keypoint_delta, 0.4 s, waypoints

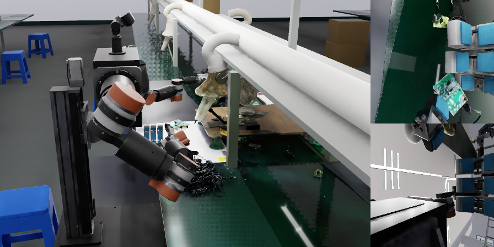R -102 671 1806, 2 -87 49, 67 -35 -66, 36, tips -99 -64 137, -99 -111 135, -74 -129 133, -48 -145 129. L 202 754 2571, 7 99 9, 64 -12 76, 8, tips -98 73 131, -96 110 133, -53 95 103, -27 108 92. Camera 838, 0 34 94, 100 0 0

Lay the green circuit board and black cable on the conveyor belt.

R500500500497502503503498497i500501500m500501500r500501500 L501520508494500497500499504t500500500i500500500m500500500r500500500
